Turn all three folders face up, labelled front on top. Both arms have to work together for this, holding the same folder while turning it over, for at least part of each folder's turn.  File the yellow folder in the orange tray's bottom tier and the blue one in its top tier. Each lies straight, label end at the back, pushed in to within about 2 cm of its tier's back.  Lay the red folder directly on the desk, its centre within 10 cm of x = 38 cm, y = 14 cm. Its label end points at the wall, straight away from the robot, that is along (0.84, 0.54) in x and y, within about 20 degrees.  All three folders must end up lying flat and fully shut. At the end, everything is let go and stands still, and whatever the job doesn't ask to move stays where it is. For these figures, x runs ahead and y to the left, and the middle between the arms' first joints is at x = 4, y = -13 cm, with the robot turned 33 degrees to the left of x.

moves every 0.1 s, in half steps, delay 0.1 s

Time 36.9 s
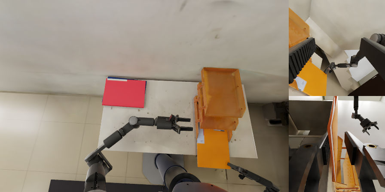C573 R646779204410499544500400497024e680718138 L564698266599488493486427433073e419720220

R499500482
R499500482
R499500474
R499502470
R497502470
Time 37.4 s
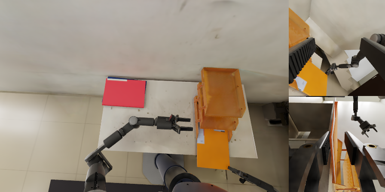C573 R646779198410499544500400497024e680717135 L564698266599488493486427433073e419720220

R497500472
R499500470
R499500480
R496500494491502486493
R492500500483504473493
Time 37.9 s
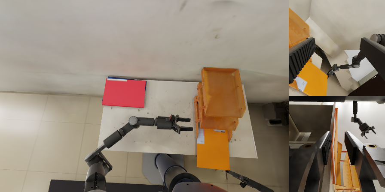C573 R646779191410499544500400498024e680715133 L564698266599488493486427433073e419720220

R490492490483506469486
R489492488483506469492
R489492488481504469486
R487490489481504469490
R494494504489504480491e460480466
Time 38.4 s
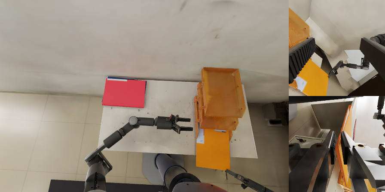C573 R643779192418534546470406517010e673699108 L564698266599488493486427433073e419720220

R495494516498500496489e472514503
R503500532502500500489
R503500532500500500489
R503502530
R503502530e491524518
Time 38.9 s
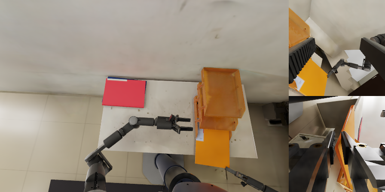C573 R642778197420540545466408520011e669699106 L564698266599488493486427433073e419720220

R503500530e487526519
R503500530
R503500528
R503500528
R501502530
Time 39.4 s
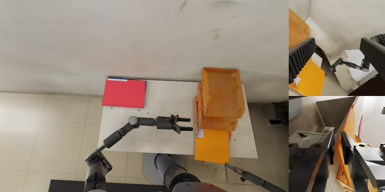C573 R643778204420540545466408520011e668703110 L564698266599488493486427433073e419720220

R501502530
R503500530
R503500530e497518518
R503500530e497518520
R503500528
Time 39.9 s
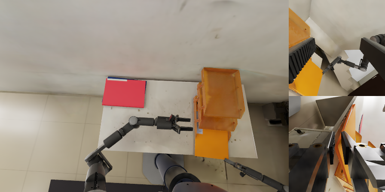C573 R643778211420540545466408520011e670707115 L564698266599488493486427433073e419720220

R503502526
R503502528
R503500530
R501500530
R501500530
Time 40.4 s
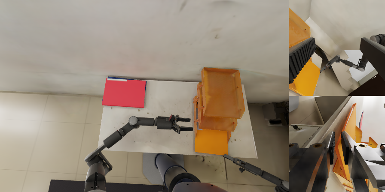C573 R644778218420540545466408520012e671710119 L564698266599488493486427433073e419720220

R503500530
R503502530
R503500526
R503500526e519502513
R503502530e521502515
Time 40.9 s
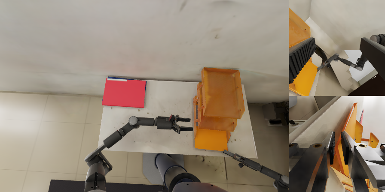C573 R644778225420540546466408520012e673713124 L564698266599488493486427433073e419720220

R501502528
R503500530
R503500528
R503500530
R503500530
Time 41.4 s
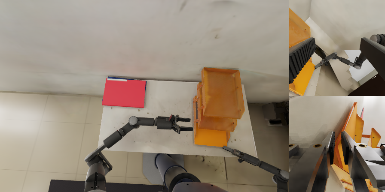C573 R645778232420540545466408520012e676714128 L564698266599488493486427433073e419720220

R503500526
R506486504500500500514
R511472485500500500508e521476475
R513470475500500500524e523470467
R511470471500500498518
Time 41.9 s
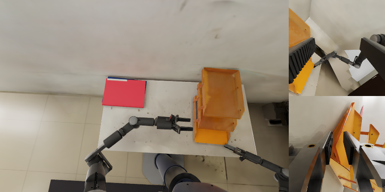C573 R646775235420539546466408520022e679713129 L564698266599488493486427433073e419720220

R511468473500500498532
R513466473500500500522
R513466473498500500532
R513468473498500500521e525464471
R507482484500500500514e521474481
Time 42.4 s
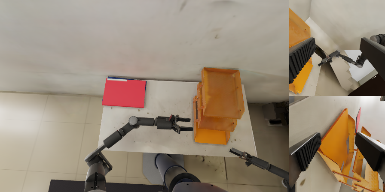C573 R650766228421540546466408520065e682708122 L564698266599488493486427433073e419720220

R502500490
hold
hold
L498502510500496500500e498500498
L494508534504488500500e500502494
L485520569510480502500e501506488
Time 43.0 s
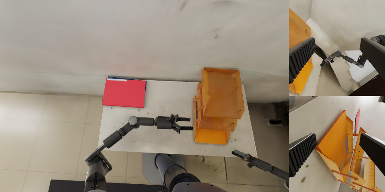C573 R650764227420540546466408520073e684705119 L564698268599488495487427433073e419720220

L472530601514470503500e505508484
L458540628518462505500e505510478
L440556645520456507500e507512474
L419570658521450511500e507512470
L395584663521448519500e506514466
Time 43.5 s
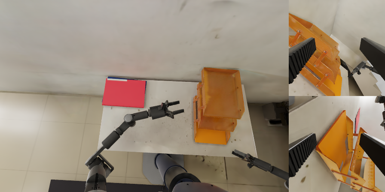C573 R650764227420540546466408520073e684705119 L555707296597490521511439422073e420721215

L373598658519446525500e508514466
L352606647517446527500e508514462
L334620629513446533500e510512460
L324626606508450536500e508512462
L321626580506454536500e508510462
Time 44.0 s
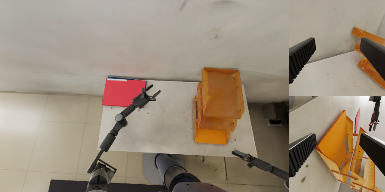C573 R650764227420540546466408520073e684705119 L514737339572506569566466433073e422725205

L320626558502458538500e510510464
L333620533496464536500e511508468
L355602516495470532500e509506472
L380586503495478526500e507504478
L410566496495484518500e505504484
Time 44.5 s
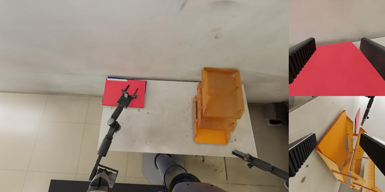C573 R650764227420540546466408520073e684705119 L474764351542523587590493458073e424727197

L446540496496490510500e504502490
L482516497e502500496
L498504500
hold
hold
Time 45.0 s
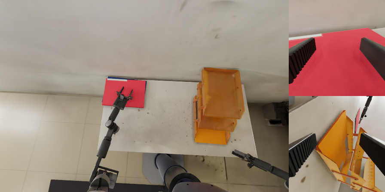C573 R650764227420540546466408520073e684705119 L462773350533529590594500465073e425727195

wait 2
L500502500
L500504500
L500504500
L500504500
L500506500
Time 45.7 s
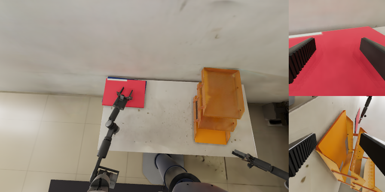C573 R650764227420540546466408520073e684705119 L461774350533529590594500465073e425727195

L500504500
L500504500
L500504500
L500506500
L500506500
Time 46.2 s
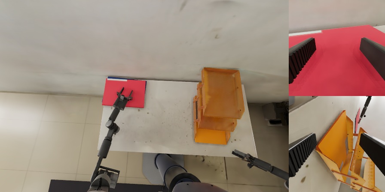C573 R650764227420540546466408520073e684705119 L461776350533529590594500465073e426728195

L500506500
L500504500
L500504500
L500504500
L500504500
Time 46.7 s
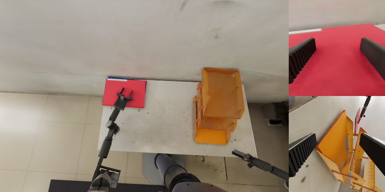C573 R650764227420540546466408520073e684705119 L461777350533529590594500465073e427728195

L500506500
L500500500
L500500500
hold
hold
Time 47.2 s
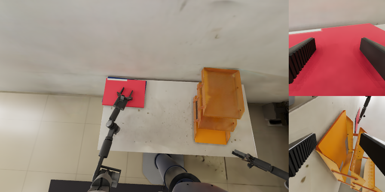C573 R650764227420540546466408520073e684705119 L461777350533529590594500465073e428728195

L500504500
L500508500
L492506492
L481502483
L477504479
L477504479
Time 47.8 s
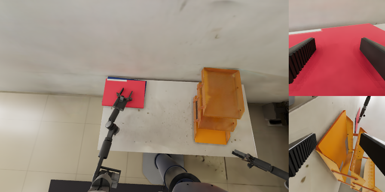C573 R650764227420540546466408520073e684705119 L460777348534528590594500465073e428728194

L477504479
L475504479
L475504479
L485504487
L485504485
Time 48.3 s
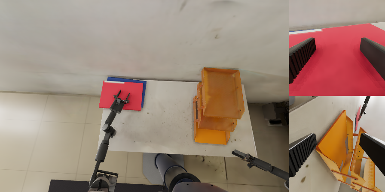C573 R650764227420540546466408520073e684705119 L455777344534528590594500465073e424727189

L481504481
L477504479
L475504479
L475504479
L477506479
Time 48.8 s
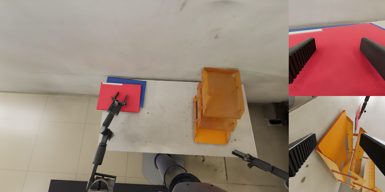C573 R650764227420540546466408520073e684705119 L450777339534528590594500465073e421727185

L477504479
L485506485
L463480468495498484500
L434452447493494468500
L419446435493494466500
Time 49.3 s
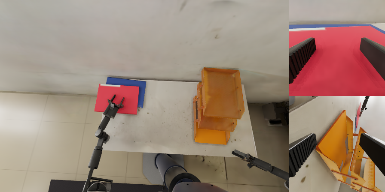C573 R650764227420540546466408520073e684705119 L442774333534527590594490467073e416724179

L421446433493494466500
L421444435493494466500
L421444435493494466500
L421446435493494466500
L421446435493494466500
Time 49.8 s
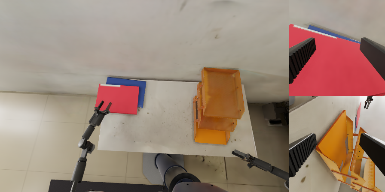C573 R650764227420540546466408520073e684705119 L422758317537520591586457475073e400712163

L421444435492494464500
L421444435492496464500
L454472462495498482500
L485498489
hold
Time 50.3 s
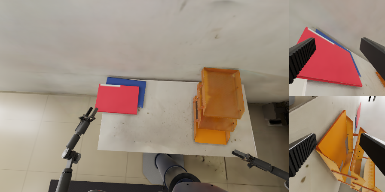C573 R650764227420540546466408520073e684705119 L406746304538515591573434481073e392701153

hold
L496502500e502502500
L482510503500498496500e506510506
L466522503498496490500e513518513
L452532504497494484500e519528523
L444540502495492480500e525534531
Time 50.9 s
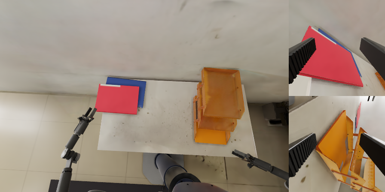C573 R650764227420540546466408520073e684705119 L401749304538515591570430482073e394704155

L444550498493490474500e532540537
L450556496495490468500e534542547
L462562494492492464500e537542556
L476564491490494460500e539542560
L492558490492496456500e539538562
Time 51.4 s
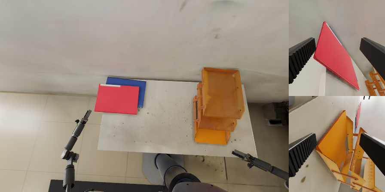C573 R650764227420540546466408520073e684705119 L390764301535511593548412492073e402713166

L508556492492496456500e537532564
L522548493492498456500e535526559
L532540493494500458500e530522555
L532530495495500466500e526516547
L528520499495500474500e521512533
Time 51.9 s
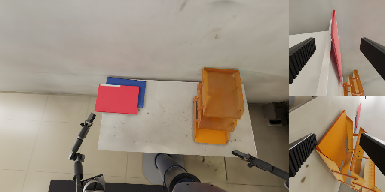C573 R650764227420540546466408520073e684705119 L395776298538503593510400500073e410721180

L518510499499500484500e511506524
L508504502e503502512
hold
hold
hold
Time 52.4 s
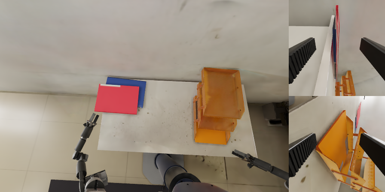C573 R650764227420540546466408520073e684705119 L398779297538501593499400501073e413722184

hold
L504500510500500500476
L509500522500500500476
L511500528500500500483
L511500528
L511498528
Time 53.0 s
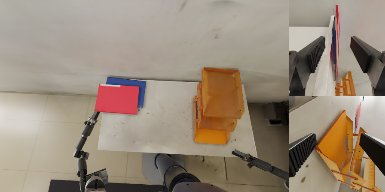C573 R650764227420540546466408520073e684705119 L399778302538501593499400501046e413722187

L511498528
L513498527
L511500522
L506500510500500500460
L502500502500500500460
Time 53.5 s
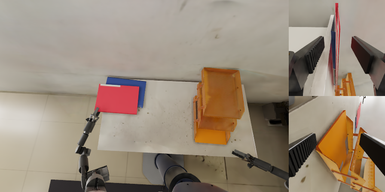C573 R650764227420540546466408520073e684705119 L402778308538501593499400501042e414723190

L500500500500500500463
L500500500500500500483
hold
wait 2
L500450500
L500402500
